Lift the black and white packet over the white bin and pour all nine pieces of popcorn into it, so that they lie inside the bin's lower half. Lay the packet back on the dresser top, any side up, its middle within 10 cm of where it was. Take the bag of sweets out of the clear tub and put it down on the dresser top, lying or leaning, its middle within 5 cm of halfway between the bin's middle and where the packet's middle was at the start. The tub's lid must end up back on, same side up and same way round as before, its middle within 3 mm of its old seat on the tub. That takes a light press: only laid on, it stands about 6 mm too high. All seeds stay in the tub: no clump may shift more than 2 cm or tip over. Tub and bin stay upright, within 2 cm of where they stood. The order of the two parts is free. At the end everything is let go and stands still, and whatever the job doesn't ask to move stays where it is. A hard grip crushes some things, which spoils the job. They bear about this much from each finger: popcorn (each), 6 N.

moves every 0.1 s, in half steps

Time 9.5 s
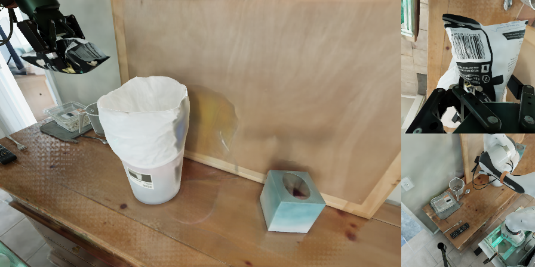C534 R424538376527596497518498598072e341493279

R619500451499512522490
R599510464500506520490
R579512478498504516490
R544508499498500512490
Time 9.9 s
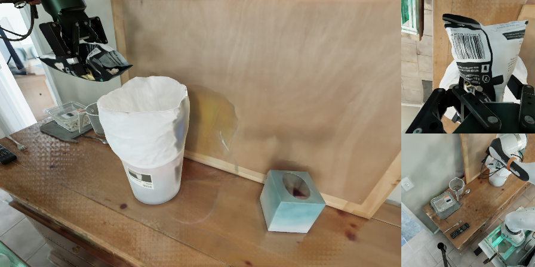C534 R440538367520598497523498597072e345491282

R518506512498498508490
R504504518498498506490
R498502520
R498504518
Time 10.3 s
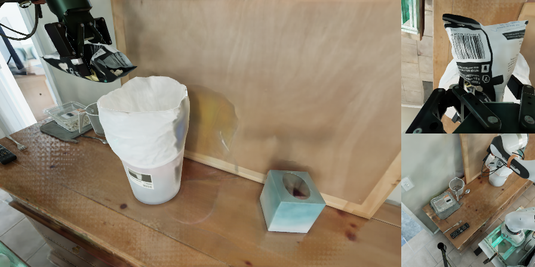C534 R442538367518598497523499597072e347490283

R498504520
R498506518
R498506516
R498504510
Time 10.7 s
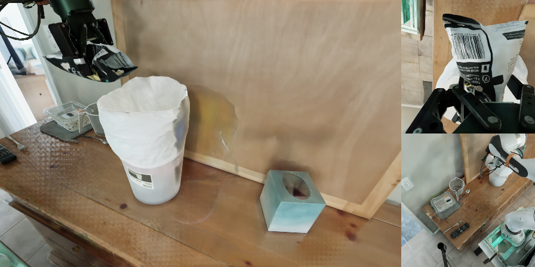C534 R442539369517598496522500598072e348489284

R498500506
hold
hold
hold
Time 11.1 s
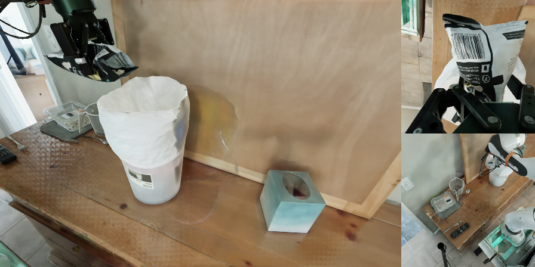C534 R442539369516599496522500597072e349489285

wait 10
R498504498
R500504498
R500496500504502516490
R502486502507502532490
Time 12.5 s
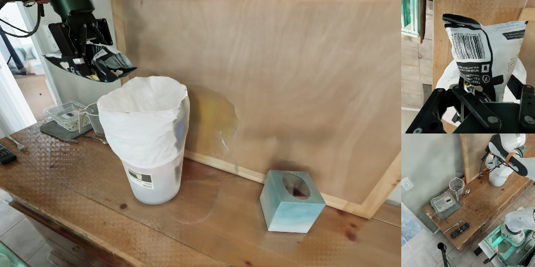C534 R440539369513599497523500597072e349489285

R510470504513504550490
R522458511517506562490
R536458515518508568490
R546462521516508570490
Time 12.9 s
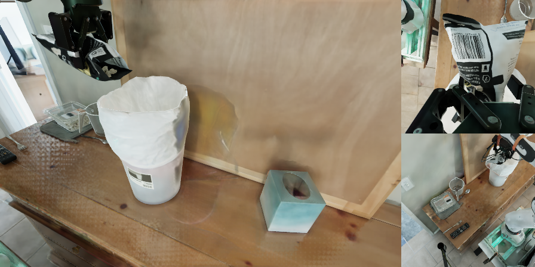C534 R439533367483598507526498597072e358488290

R551466523516508572490
R553468523516510572490
R562472519516510570490
R566476514516510570490
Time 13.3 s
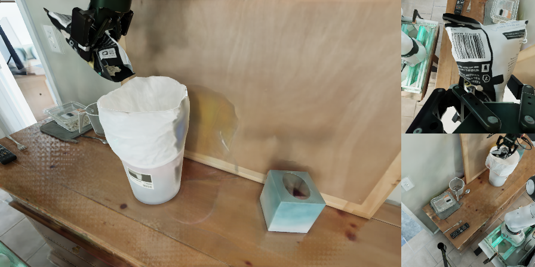C534 R442528368448583520532497595072e376488299

R570480510516510568490
R572484508516508568490
R574492502518508568490
R574500498518508566490
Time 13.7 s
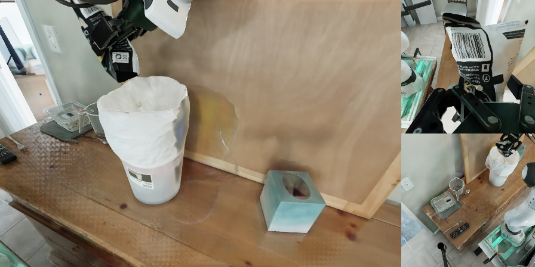C534 R450524368424555534538494592072e395493305

R576508494516508566490
R574510492514508568490
R572514490514508566490
R570516488514506566490
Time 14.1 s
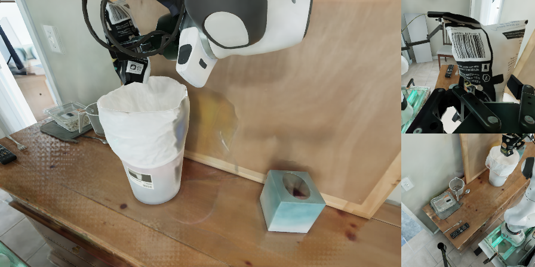C534 R459523365413520545545493589072e411501306

R558518491511504556490
R546518495505500546490
R528516503497498530490
R512512510490494518490
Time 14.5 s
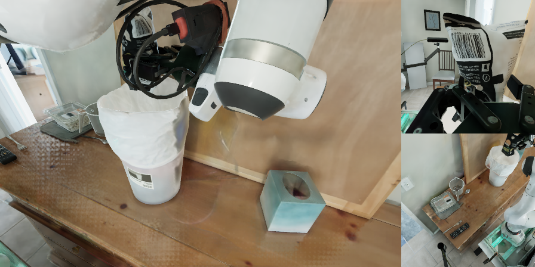C534 R466524362413496549549493587072e420508305

R504510514486494510490
R500508516484494506490
R502508514484494506490
R502510512486496506490
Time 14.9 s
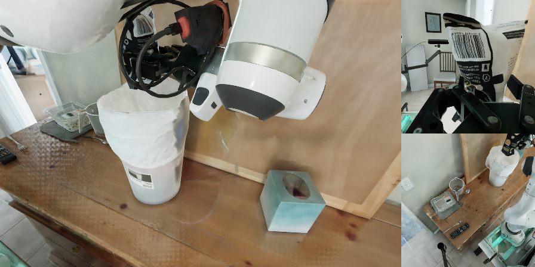C534 R466524362412496548548495587072e421508305

R502512512488496506490
R502514510490496504490
R502512506494498502490
R502508502
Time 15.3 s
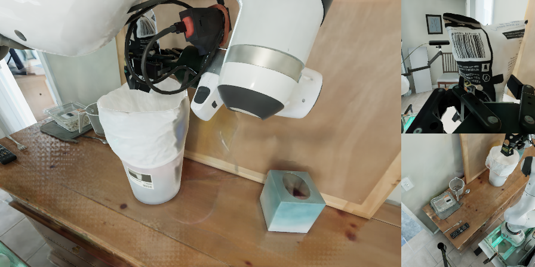C534 R466525364412496547547500588072e422509306

hold
R500500496
R500498496
hold
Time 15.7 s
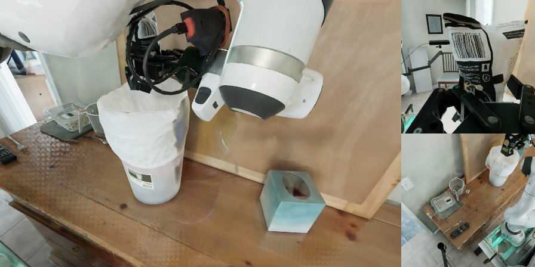C534 R466525364412496547547500588072e422510306

hold
hold
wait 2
R472488507504490488490
R446476515509482476490
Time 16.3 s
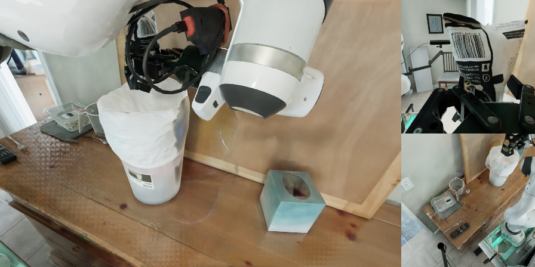C534 R465525364411497545545499589072e421509307

R413466524515470460490
R389456529517464448490
R371466533519460442490
R361478533521460440490
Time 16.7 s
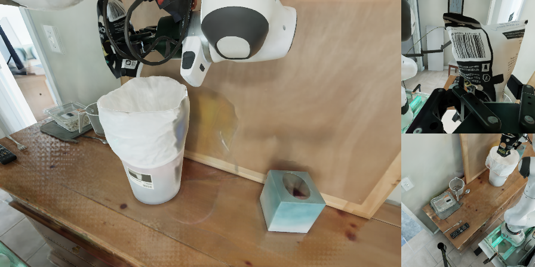C534 R450519368405516527525484595072e414504310

R353506536523460443490
R347530542525464445490
R345558540525464447490
R347574534525464447490
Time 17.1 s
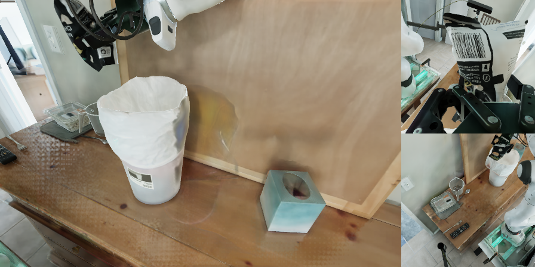C534 R430521375409541509497471596072e398495311

R363598525527462447490
R378616517527462447490
R402642508527460447490
R420662502525460445490
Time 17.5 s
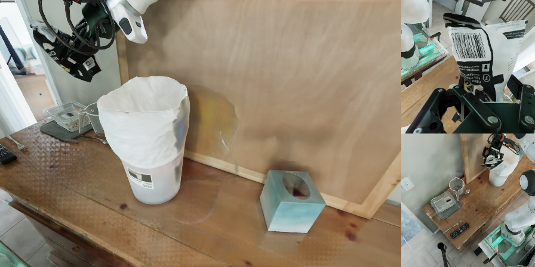C534 R414536380422563498469465589072e381489306

R434676496525458443490
R442682495525456443490
R446684491525456441490
R448682489525454441490
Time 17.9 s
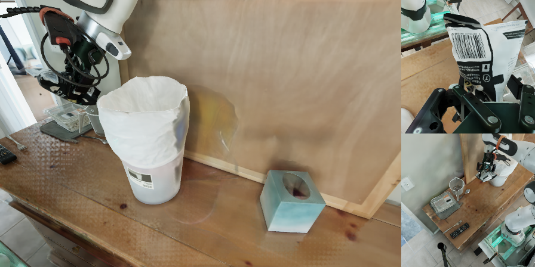C534 R406561383443582491443468576072e369487300

R452680487525454439490
R454678485526452437490
R458676485526452437490
R460674485526452437490
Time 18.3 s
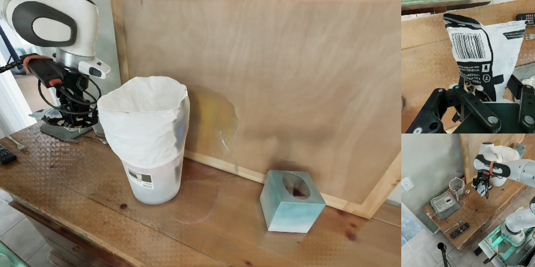C534 R399587386470595492421480558072e358487293

R468666483523454441490
R474658481521456444490
R488638480515466458490
R498622482511476470490
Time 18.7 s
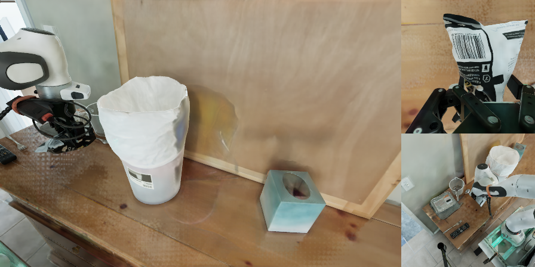C534 R393611385494600498410495543072e354488291

R508594486506484482490
R512578492504488488490
R512564498502490492490
R510554500502492494490
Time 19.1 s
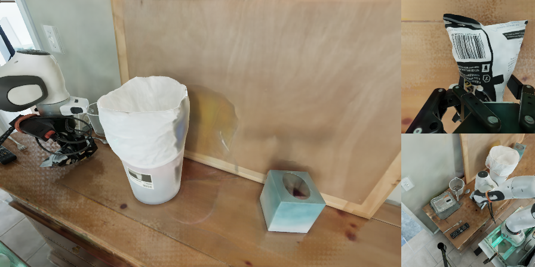C534 R393621384498600499408498540072e356487295

R508538500502492494490
R508524500502494494490
R508514500502494494490
R510508498502494494490
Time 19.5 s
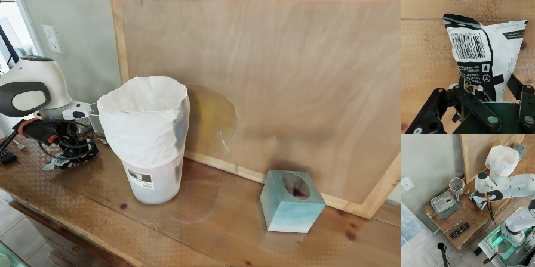C534 R393624384497600499408498540072e358487297

R510506498502494494490
R510506498502494494490
R508508496500494494490
R506506496500496496490
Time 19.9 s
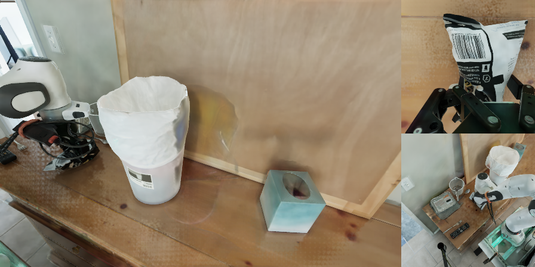C534 R394625384499600500408499538072e358487298

R504504496
hold
hold
hold
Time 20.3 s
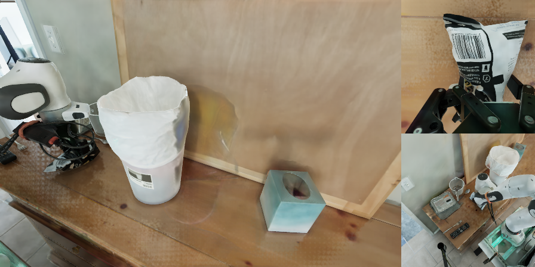C534 R394625384500600500407500538072e358487298

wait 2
R500502502
R500506502
R500506502500500500516
R498506500500500500516
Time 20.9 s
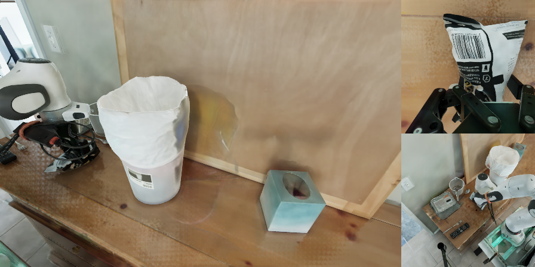C534 R394626384500600500407500537071e358487298

R498504500500500500516
R498502500500500500509
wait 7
R500468500
R500436500
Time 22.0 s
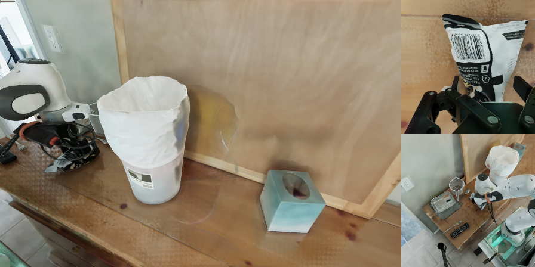C534 R394625384500600500407500537087e357487297

R498388506500498498500
R494350510498496498500
R477356541500484486494
R462378571501474478494
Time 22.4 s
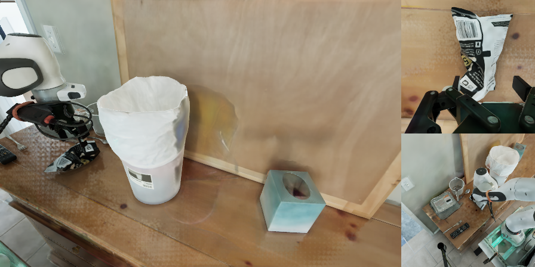C534 R394609389505600501406504533083e351488290

R442420601499462466488
R429454622497458460492
R423476632497456456480
R423488640499454456486
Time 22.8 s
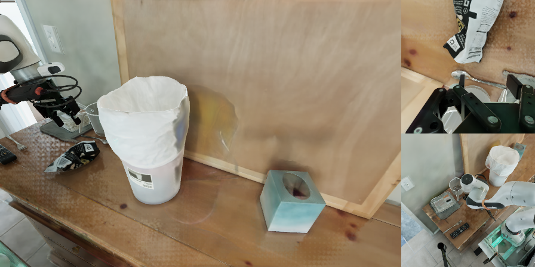C534 R385601405529596506405528509066e349488293

R429494636503454458475
R431496630507454458484
R433498618511454458473
R429498606513454458480
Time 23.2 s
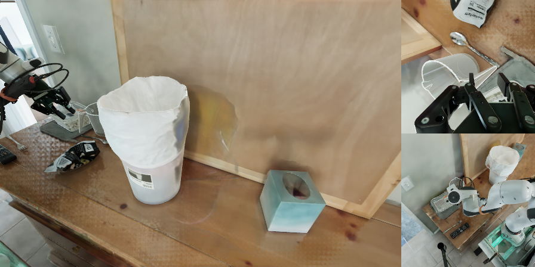C534 R374600422550584520417553484039e354488305

R426498590515454458478
R426498576517456458487
R429496558521458456490
R429496546523458457500
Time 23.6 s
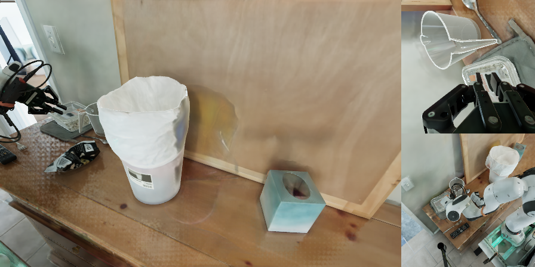C534 R363601432558571539435570469021e359489313

R427498530527458455500
R426500514529458455500
R426504496531460455500
R426504482533460457500
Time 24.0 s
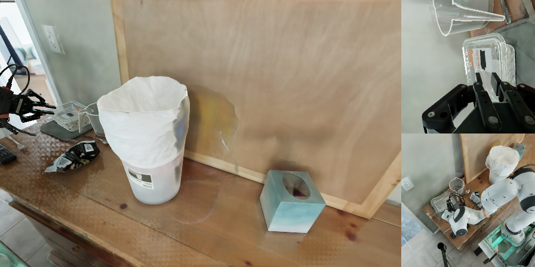C534 R349603434558548565467588466022e361490320

R438500481531466465500
R452498481527474471500
R476492491520486482500
R494488500514496490500
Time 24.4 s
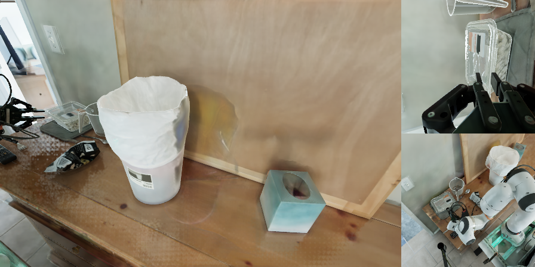C534 R341606431553534578484594470022e361491324

R504484506512500496500
R508480508510504498500
R510480506510504498500
R510482506510504498500
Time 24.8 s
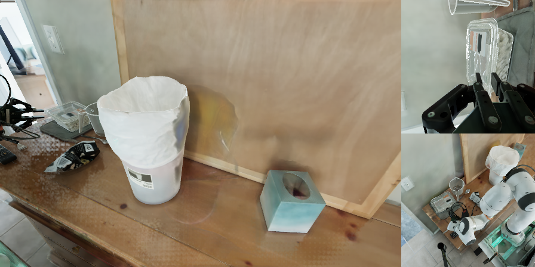C534 R341605431553532579485595472022e361492324

R506484504508504498500
R504490502
R502496502
hold
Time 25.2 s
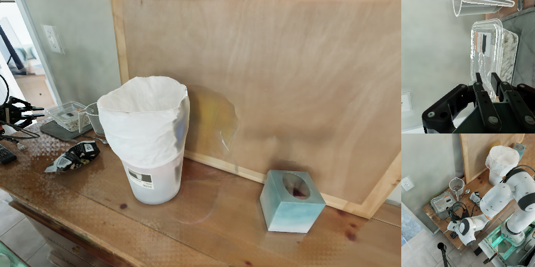C534 R342603431554529579485596475022e361492324

hold
hold
hold
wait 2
R500514504504500496500
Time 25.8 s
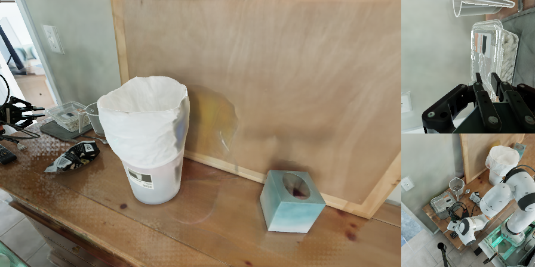C534 R342603432554528579486596476022e361492326

R504526508508500494500
R504542512512498492500
R504554512512498492500
R506554514510500492500
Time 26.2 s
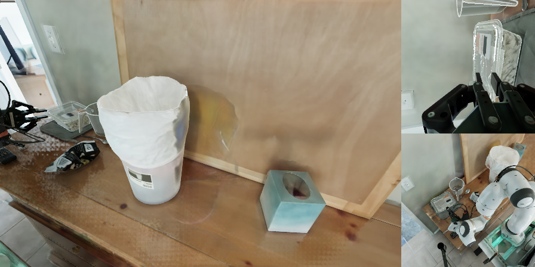C534 R343605433555520581491598482022e363495333

R506548516508500494500
R504532520506500496500
R506518520
R508506520
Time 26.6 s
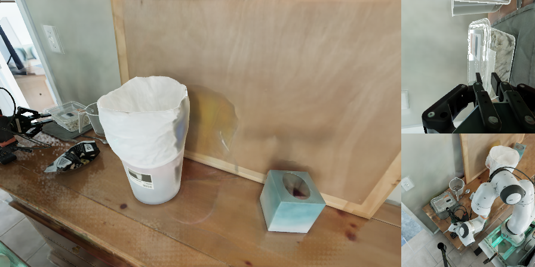C534 R344612435555516582493599485022e365502343

R510500520
R506490514
R502486510
R500482506
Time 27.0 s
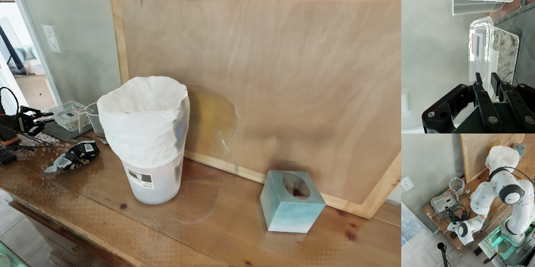C534 R345611437556515582493599486022e366502344

R500478504
R500474502
R500470500
R500472498
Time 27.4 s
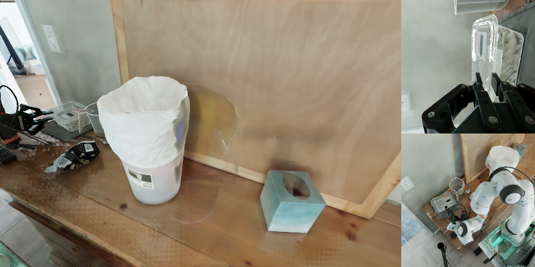C534 R345610438556514582493599488022e366502344

R500478496
R502484494
R504486492494498500500
R504488492494498500500
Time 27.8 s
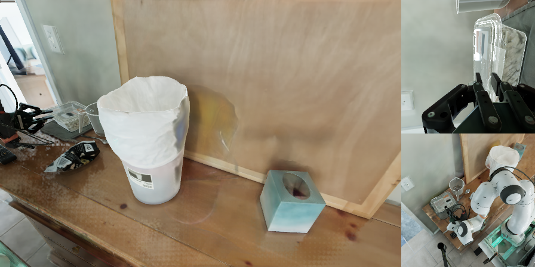C534 R345609438555514582493599488022e365501343

R504488492
R506486492
R506490492
R504494492
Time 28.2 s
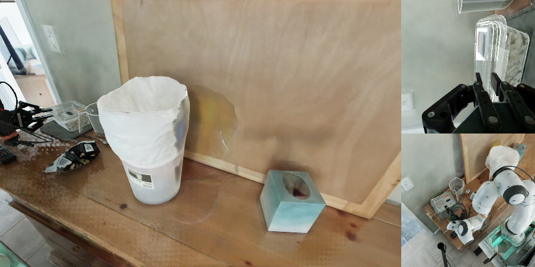C534 R345607438555515582493599486022e365499340

R502500494
R500504498
R500506500
R500506502
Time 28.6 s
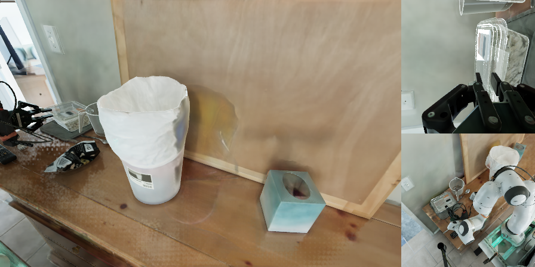C534 R345607437555515582494599486022e365498339

R498504504
R498504504
R498504504
R498504504
R498504504
R498504504
R498504504
R498504504
R500504502
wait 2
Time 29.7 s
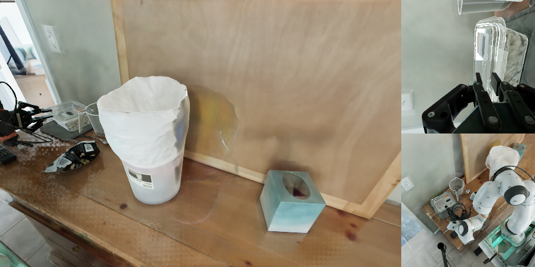C534 R345607437555516582493599485022e365499339

hold
R502498502500502500478
R502498500500502500478
R502498500500500500481
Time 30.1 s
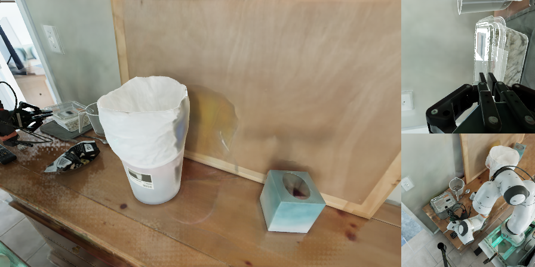C534 R345607437555516582493599485006e365499339

R502500500500500500490
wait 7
R500476498504500496498
R498450498510500492498
R500420496514500490498
